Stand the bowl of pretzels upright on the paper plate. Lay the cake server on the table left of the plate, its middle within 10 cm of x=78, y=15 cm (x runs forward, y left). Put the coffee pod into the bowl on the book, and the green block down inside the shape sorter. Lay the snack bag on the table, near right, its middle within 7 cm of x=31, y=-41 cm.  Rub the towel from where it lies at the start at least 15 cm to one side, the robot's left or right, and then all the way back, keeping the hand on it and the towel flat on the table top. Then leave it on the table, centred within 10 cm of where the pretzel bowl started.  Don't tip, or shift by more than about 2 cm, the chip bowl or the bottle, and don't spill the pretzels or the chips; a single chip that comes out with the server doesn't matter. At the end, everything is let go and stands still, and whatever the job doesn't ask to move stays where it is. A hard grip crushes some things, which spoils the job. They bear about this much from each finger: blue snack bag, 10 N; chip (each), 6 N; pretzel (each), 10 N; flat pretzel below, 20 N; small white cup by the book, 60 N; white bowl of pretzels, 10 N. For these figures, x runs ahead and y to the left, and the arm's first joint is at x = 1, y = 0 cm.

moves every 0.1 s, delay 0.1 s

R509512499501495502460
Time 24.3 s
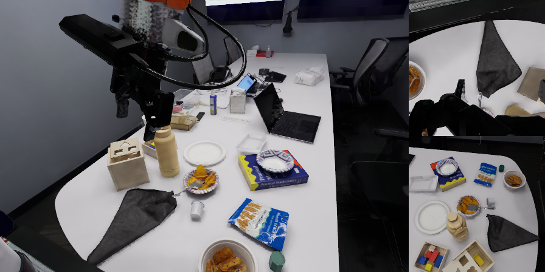C531 R461547337464593499428474564087e397459261

R518524498502491504460
R518523499502491504460
R524529498502490505460
R528532499502487505465
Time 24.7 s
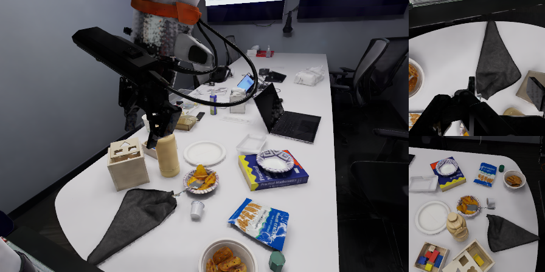C531 R464552336462592498425470559060e400457264

R532535499503485505475
R527528500502488504484
R529529501502488505494
R530530502503487505500
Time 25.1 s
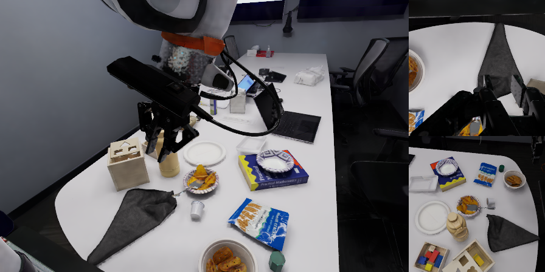C531 R471563335458590495419465548030e410455275

R533534502504485506500
R528527502503488505500
R529530502503488506500
R531531502503487506500
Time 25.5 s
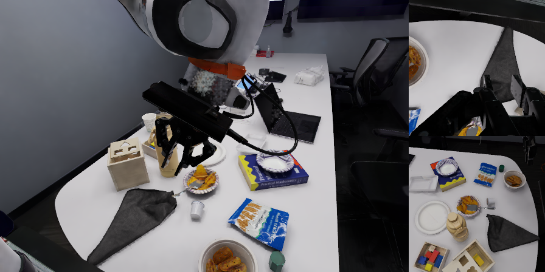C531 R478571334454589492416460537030e417455285

R534535502504486506500
R529529502503489505500
R530531501502488505500
R532533501503487505500
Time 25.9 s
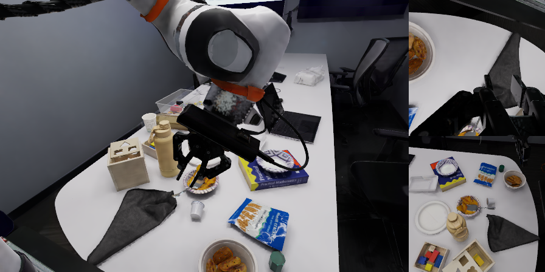C531 R484579334451586489415454525030e426457298

R535536500504486506500
R530530499503489505500
R532532498503489505500
R532533499504487506500
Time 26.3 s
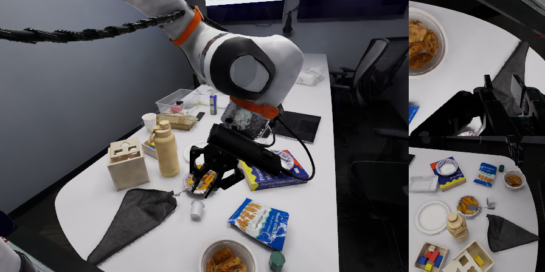C531 R492589334449584484414450513030e434463311

R534536500505486507500
R528529501504489506500
R528531501503489507500
R529532501504488507500
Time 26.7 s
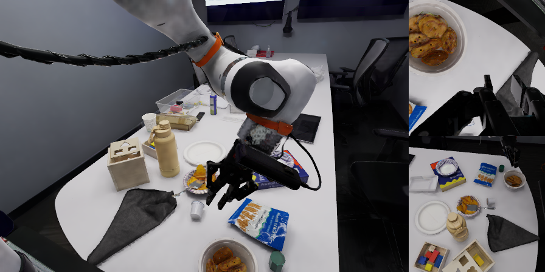C531 R500598333448583480415447501030e443471320

R531535501504486508500
R525528501504489507500
R526530501504489508500
R527531501504488508500
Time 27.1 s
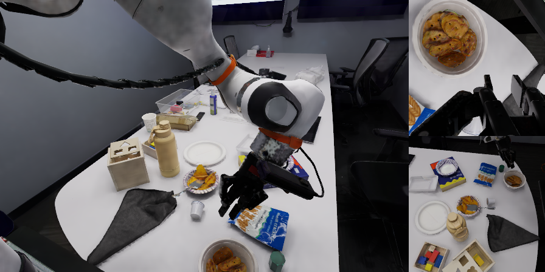C531 R507608332447581475419443489030e451480326

R531534501505486509500
R526528501504489508500
R527530499503489508500
R526529499503489507500
